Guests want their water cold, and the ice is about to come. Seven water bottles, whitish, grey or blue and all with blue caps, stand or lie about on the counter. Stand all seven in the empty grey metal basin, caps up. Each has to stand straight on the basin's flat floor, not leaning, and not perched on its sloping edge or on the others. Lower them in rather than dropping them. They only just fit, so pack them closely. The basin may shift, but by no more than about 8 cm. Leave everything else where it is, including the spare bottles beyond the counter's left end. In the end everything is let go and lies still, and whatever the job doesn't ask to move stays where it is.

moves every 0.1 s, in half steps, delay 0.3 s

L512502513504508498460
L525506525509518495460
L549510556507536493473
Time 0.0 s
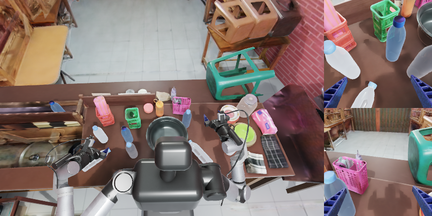C558 R581765405473524593596500528103e604779285 L400771351531560574591502460104e401729239

L567512582503552494492e414542621
L570498590492558503500e409510660
L566484591485556512500
L547480567488542514500
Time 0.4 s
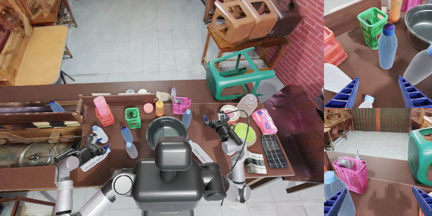C558 R581765405473524593596500528103e604779285 L408772359547556568581502442064e392732250

L523486539491526511500
L508494517495510507500e495490543
L501498506e498512512
hold
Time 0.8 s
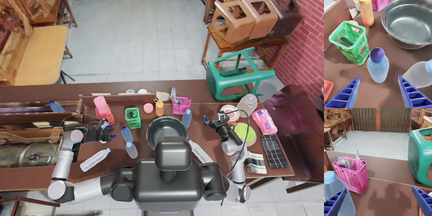C558 R581765405473524593596500528103e604779285 L420770374563564543556500417064e379726279

hold
hold
hold
hold
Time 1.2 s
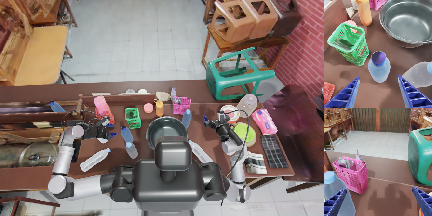C558 R581765405473524593596500528103e604779285 L421769376563566540554501416064e379725283

hold
L509510505502498498500
L517520510501496496500
L530534516501494496495
L541544525503494496495e499532508
L543542521501496496491e498534516
L541532521501500496493
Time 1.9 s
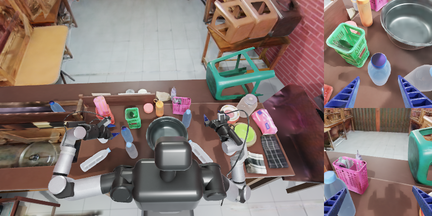C558 R581765405473524593596500528103e604779285 L422771377563565542555500417064e379726283

L524520515500500500494
L511512507
L504504503500500500464e500524504
L502502502500502500465e502532502
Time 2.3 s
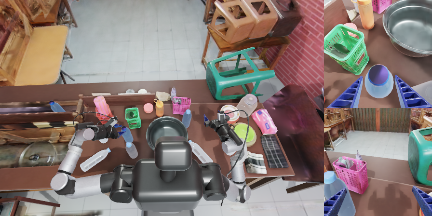C558 R581765405473524593596500528103e604779285 L431780382564563545558499419053e379731286

L504498503502500500478
L500498502500500500483
L500498500500500500483
L500498502500500500483
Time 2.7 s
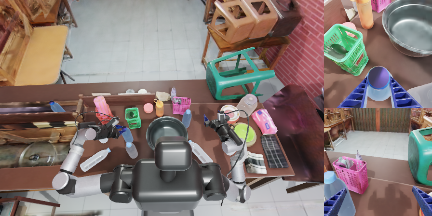C558 R581765405473524593596500528103e604779285 L432781383563563545558500418033e379733287

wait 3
L502486502
L502476502
L525450505502512500490
L545432507502522500490e499482544
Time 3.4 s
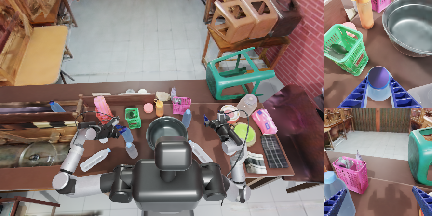C558 R581765405473524593596500528103e604779285 L432781383563563544558499418033e379733288

L562422512504528500490e504474562
L572424513504528498490
L574426513502524500490
L570430510502520502490
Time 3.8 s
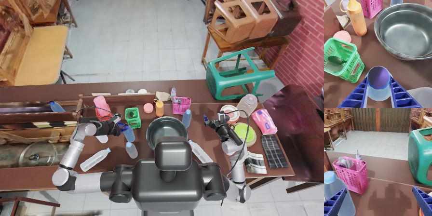C558 R581765405473524593596500528103e604779285 L439772383568564537548499412033e379729294

L580426508502518500490e519506570
L590426509502516498490e526520581
L605432505504516498490
L611442502504516500490
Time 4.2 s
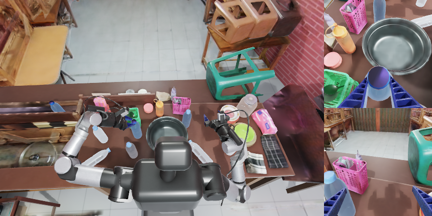C558 R581765405473524593596500528103e604779285 L454758384573564524533499406033e382723308

L614464494504514500490
L612480492504512500490
L583494490502510500490
L556498493502506498490
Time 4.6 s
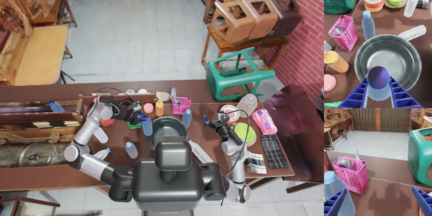C558 R581765405473524593596500528103e604779285 L475746385576563517523499403033e389726325

L524500501
L510496501
L502494502
L502494502
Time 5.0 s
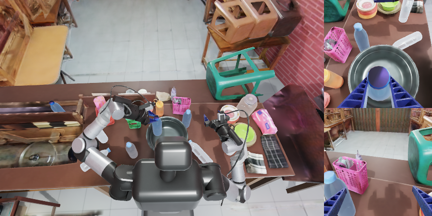C558 R581765405473524593596500528103e604779285 L490746383576563513517499402033e395727334

L502494502e505508505
L502496502e505508505
hold
hold
hold
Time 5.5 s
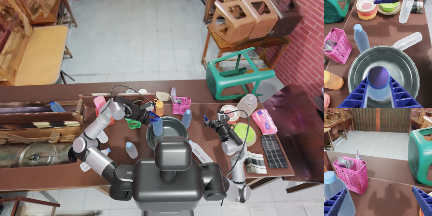C558 R581765405473524593596500528103e604779285 L490746383577563513517500402033e395728335

hold
L508508499
L516516500
L530540496
L538560495
L541570491
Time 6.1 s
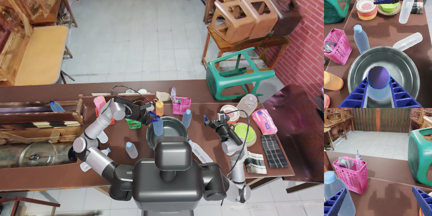C558 R581765405473524593596500528103e604779285 L492746383577563514517500402033e396729335

L541570491
L539572491
L535572492
L523568493
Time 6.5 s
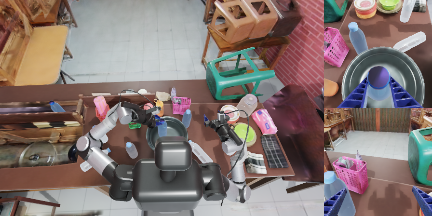C558 R581765405473524593596500528103e604779285 L499758383577563514518500402033e398734337

L513566494
L508554497e507540495
L505540495e505534495
L502520498
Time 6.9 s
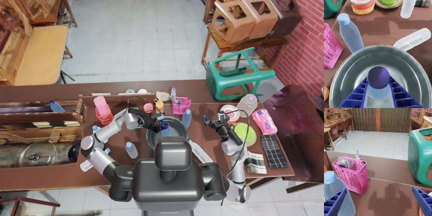C558 R581765405473524593596500528103e604779285 L505772382577563514518500402033e400741338

L500510500
L502506500
L502504500
hold
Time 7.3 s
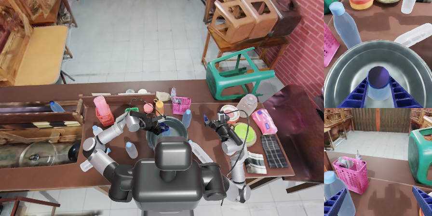C558 R581765405473524593596500528103e604779285 L506779381577563513518499402033e400746337

hold
hold
L502502500500500500520
L502504500500500500520
L500504498500500502514
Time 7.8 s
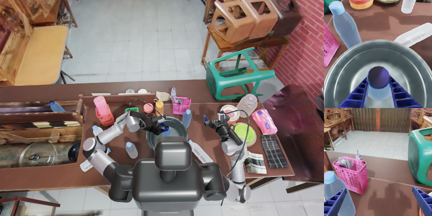C558 R581765405473524593596500528103e604779285 L506779381577563513518499402033e400746336

L498504498
L498504498
L498504498
hold
